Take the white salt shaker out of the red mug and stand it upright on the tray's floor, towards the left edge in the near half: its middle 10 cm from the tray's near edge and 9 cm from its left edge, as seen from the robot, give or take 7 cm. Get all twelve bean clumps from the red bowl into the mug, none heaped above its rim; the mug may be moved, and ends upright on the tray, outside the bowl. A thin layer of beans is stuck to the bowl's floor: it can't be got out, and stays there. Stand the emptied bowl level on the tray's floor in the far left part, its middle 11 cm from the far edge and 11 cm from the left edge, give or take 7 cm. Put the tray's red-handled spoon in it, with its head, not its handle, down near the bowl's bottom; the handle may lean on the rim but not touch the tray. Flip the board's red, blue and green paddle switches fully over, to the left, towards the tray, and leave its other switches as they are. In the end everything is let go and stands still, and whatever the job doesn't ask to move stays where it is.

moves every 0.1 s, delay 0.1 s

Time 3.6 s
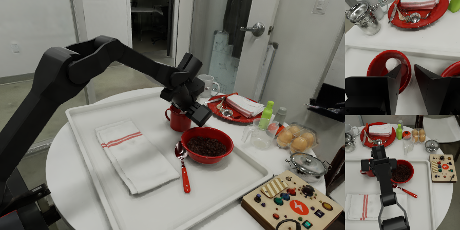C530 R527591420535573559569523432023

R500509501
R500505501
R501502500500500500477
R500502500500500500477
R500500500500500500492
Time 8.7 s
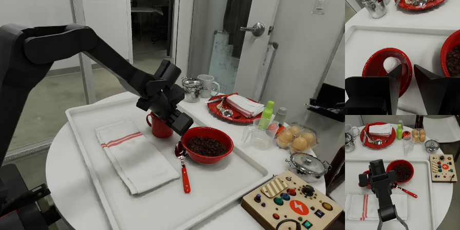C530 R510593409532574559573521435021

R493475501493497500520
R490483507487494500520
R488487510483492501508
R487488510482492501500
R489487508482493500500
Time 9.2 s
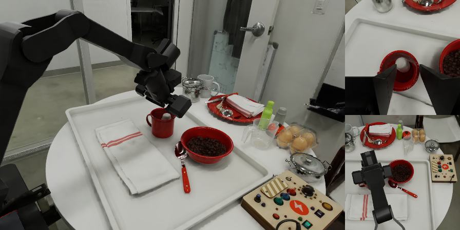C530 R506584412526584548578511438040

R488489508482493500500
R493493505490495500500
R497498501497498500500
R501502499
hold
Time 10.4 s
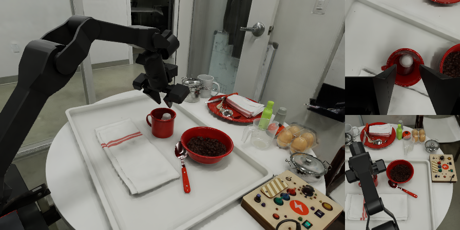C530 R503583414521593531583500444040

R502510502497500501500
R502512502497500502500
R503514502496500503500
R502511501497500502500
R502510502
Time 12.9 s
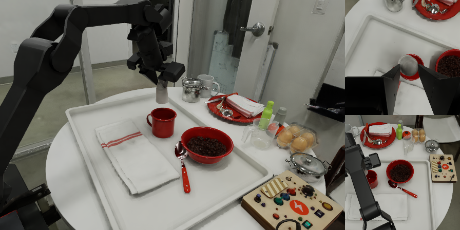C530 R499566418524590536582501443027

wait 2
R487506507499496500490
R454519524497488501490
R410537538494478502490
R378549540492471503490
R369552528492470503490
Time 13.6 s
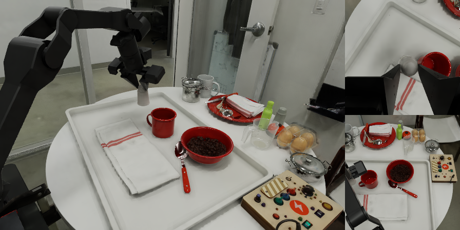C530 R475575428516592535592499461027

R385545512493474502490
R425530501496483501490
R470512499498493500490
R496503499
R503497501
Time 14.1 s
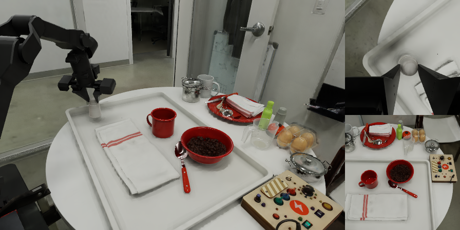C530 R436591432502595530600500492027

hold
hold
hold
hold
R499507500
R500511500
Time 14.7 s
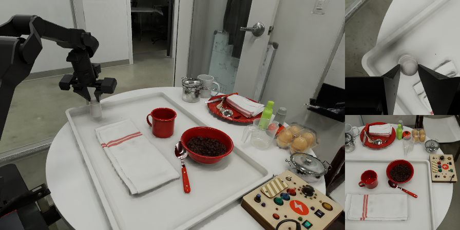C530 R436590432502595530600500492027

R501513500
R501513500
R500509500
R500505501
R500502500500500500516
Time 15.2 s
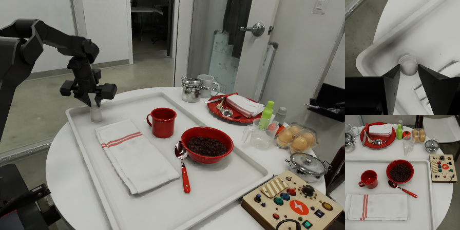C530 R436596432502595530600500492027

R499502500500500500516
R499502499500500500511
R501500500
R500483499
R500466500
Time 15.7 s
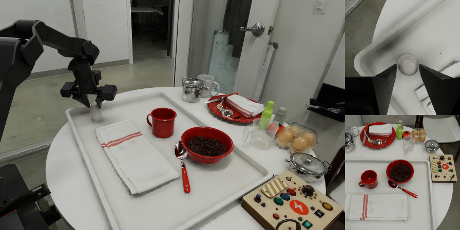C530 R436596432503595530600500492041

R499457489504497495500
R498457477507494489500
R499459471507493486500
R499458472508494486500
R500475482505496492500
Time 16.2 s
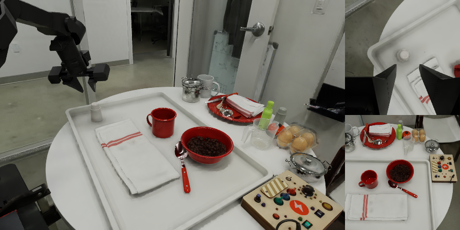C530 R435578425511592538599489499041

R500492494502499498500
hold
hold
hold
hold
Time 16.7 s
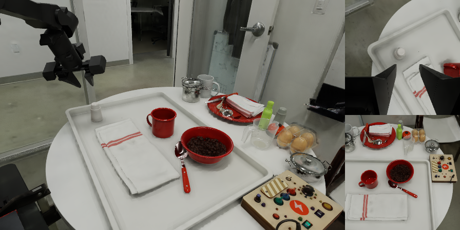C530 R436571421516589542598482501041

R504501500
R516504501500499499500
R533510501501498499500
R550515499502497498500
R563518494503496498500
R573520488505496496500
R579520481506495495500
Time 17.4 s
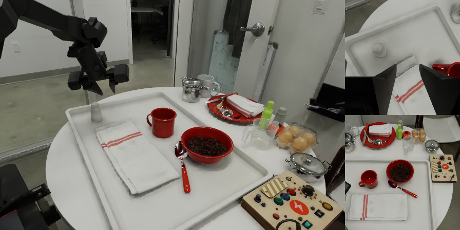C530 R458577420516588546598480504041

R583521472506495493500
R582519464506495491500
R578517456506495489500
R570515451505496487500
R561513449505497487500
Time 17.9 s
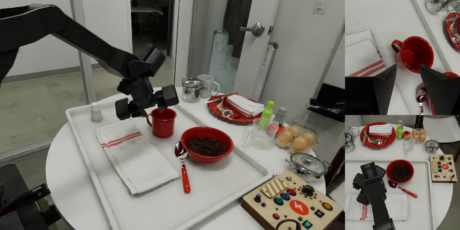C530 R494586405521581555595469509041

R550510452504497488500
R538508457502498489500
R527505467501499491500
R515503480501499495500
R506500492
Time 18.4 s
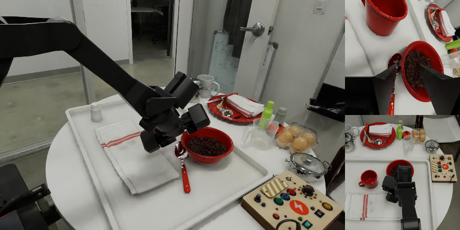C530 R518591382533572561586451511041

hold
hold
hold
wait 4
R500506501500500500489
R500512502500500499489
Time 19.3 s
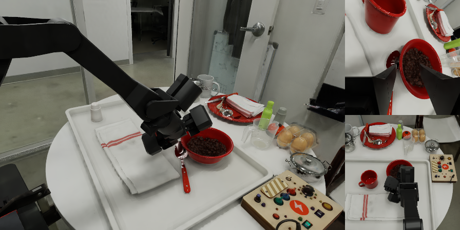C530 R519591381533571562586450511037

R499516502
R498516503
R501514505
R504512508
R505510510
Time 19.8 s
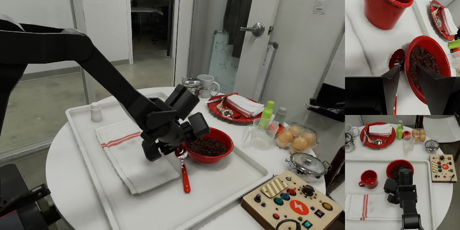C530 R519598383534571562585449511029

R504506507
R502504504
R501503503
R501501502500500500471
R500500501500499501471
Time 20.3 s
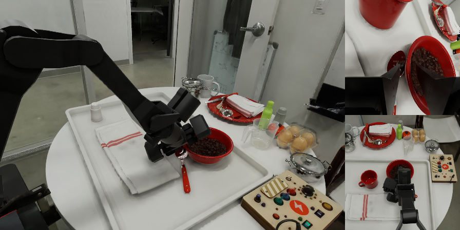C530 R520601385534571562585449512022

R500500501500499500486
hold
hold
hold
hold
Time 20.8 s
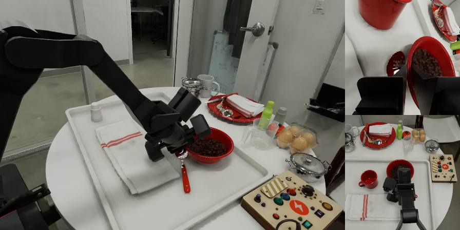C530 R521601385533571562585449512004

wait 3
R499494500
R500488499
R494471493
R487457488
R484448486
R484450486
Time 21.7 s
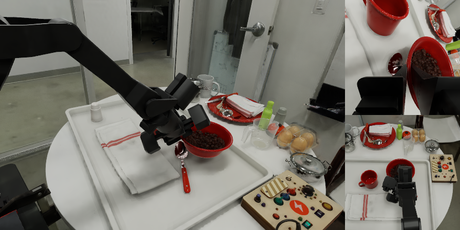C530 R517589382532572562586451512004

R484450486
R485449486
R491467492
R498487497
hold
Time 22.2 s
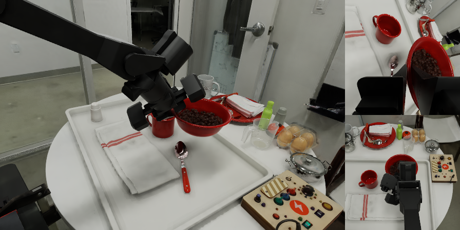C530 R511569377533571562586450512004

hold
R500498500
R500497501
R501497501
hold
hold
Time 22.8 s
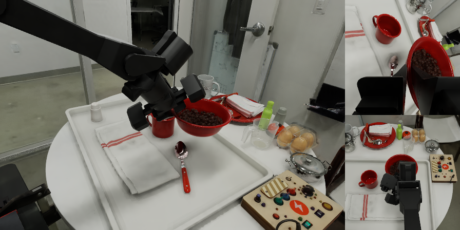C530 R511569377533571562586450512004

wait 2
R500499501500501501497
R499499504500502503496
R498498510501503505497
R498497516502505507497
R497495521503507508497
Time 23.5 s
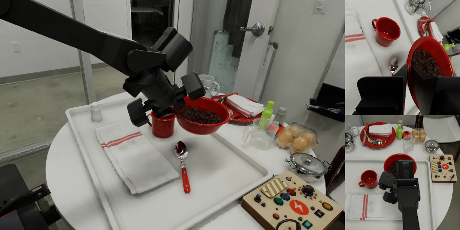C530 R511568380532572562588453509004

R496494525503508510497
R495494528503509511497
R493494532503510513497
R490494535503511514497
R487493536504512514497
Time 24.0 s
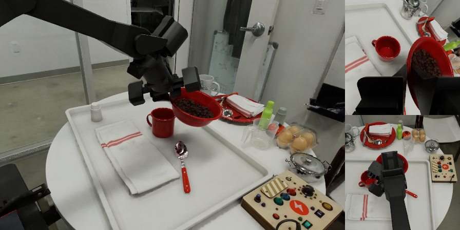C530 R508565394528574561595470493004

R485494537504513514497
R482494537503513515497
R480494537503514514497
R477495537503514514497
R476496536503513514497
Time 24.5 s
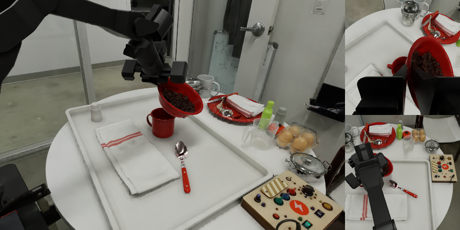C530 R499563413524577559595493470004

R475496533503513513497
R475496530502513512497
R475497527502512511497
R475498524502511510497
R478499520502510509497
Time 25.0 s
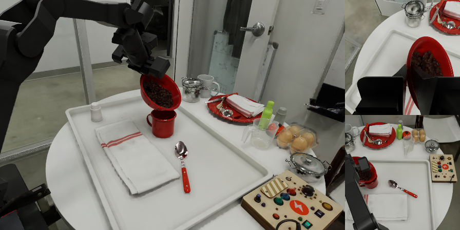C530 R486561429521579557586513450004

R480500517501509508497
R484500513501507506497
R488500509501505504497
R494501505500504503497
R498500501
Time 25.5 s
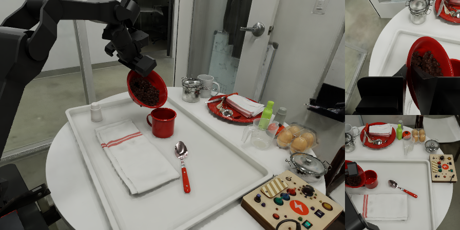C530 R477561436520580556578522441004

hold
hold
hold
hold
hold
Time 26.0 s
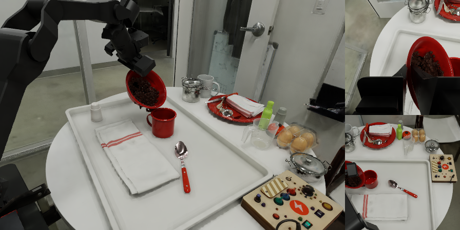C530 R477561436520581555576523440004

hold
hold
hold
R506499500502502502497
R512498500505505504497
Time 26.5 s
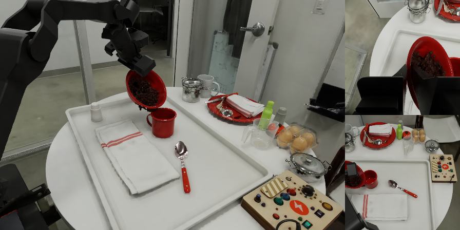C530 R477561436520581555576523439004

R516497500506507506497
R513498501505506505497
R512496500506506506497
R511496499507507508497
R512496498507507507497
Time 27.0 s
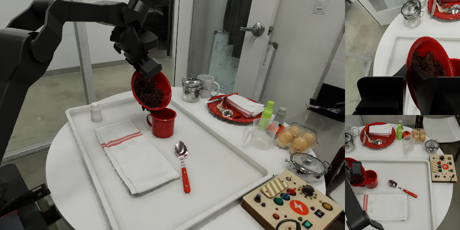C530 R484560436520577560566535434004

R512495497507507507497
R511493496508506507497
R511494496508506506497
R511495495508507506497
R511496494508507507497
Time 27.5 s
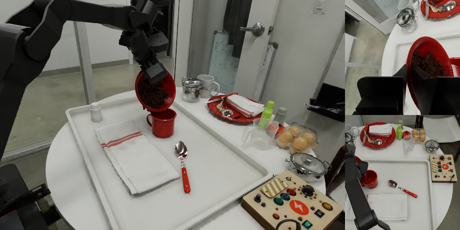C530 R490558434520571567552550431004

R508496495506505505497
R508495495506504504497
R508495494508505505497
R510495492509506506497
R510496492509507506497
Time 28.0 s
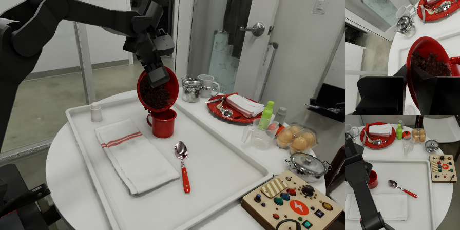C530 R494556432521564574540563434004

R509495492508506505497
R507496492508506504497
R507495491508505504497
R507497491508504504497
R506496490508504504497
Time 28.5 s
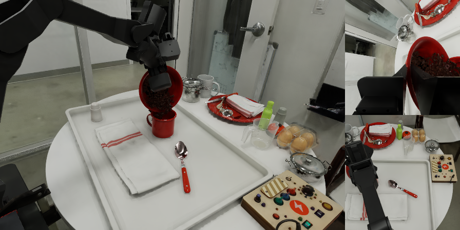C530 R499554428525555580528575440004

R506497490509504504497
R505498490509504504497
R505499491508503503497
R506498489508504503497
R505498489509504504497
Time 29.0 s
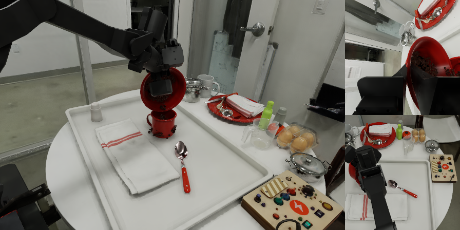C530 R502553423528545585519584449004

R504500488510504504497
R504499488510504503497
R502500491507503502497
R501499495504502501497
R495494502499496494497
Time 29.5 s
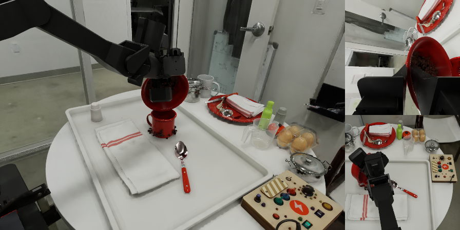C530 R504552418533534588511591461004

R490488508497491488497
R488484511496489484497
R488484511496489484497
R488485511495489483497
R488486510495489484497
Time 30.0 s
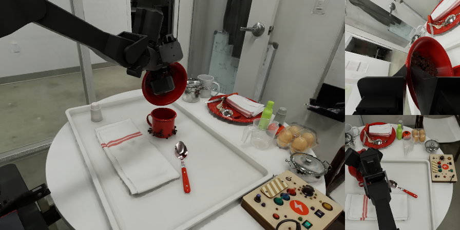C530 R500546422526533591536584460004

R488486511495489484497
R488486511495489484497
R493492506497493490497
R497497502499497497497
hold
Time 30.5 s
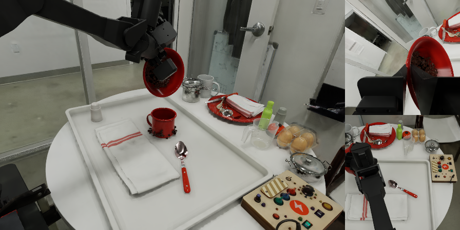C530 R495541426518534592560570462004

hold
hold
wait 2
R500502502499499497497
R498507504498498495497
R498509506497496492497
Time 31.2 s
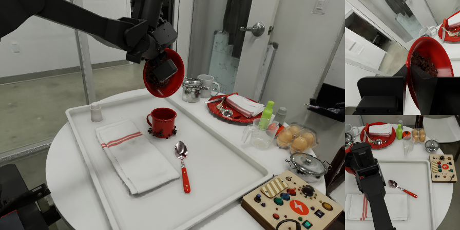C530 R495541427517535592561570462004

R498513508495495489497
R496515510494494487497
R495518512493493485497
R494520513493492484497
R494522513492490482497
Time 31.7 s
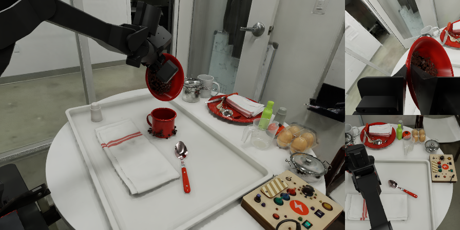C530 R493549431514540590578552465004

R492524514491489480497
R491525515491488479497
R490527515492487479497
R490528514492486479497
R489528514491485478497
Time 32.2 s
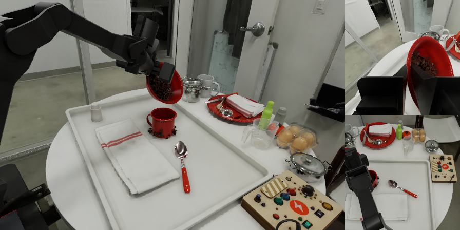C530 R488562438509549587596517480004

R489529513491485478497
R487530513492484478497
R487530512492483479497
R487529511493483479497
R487527510494484480497
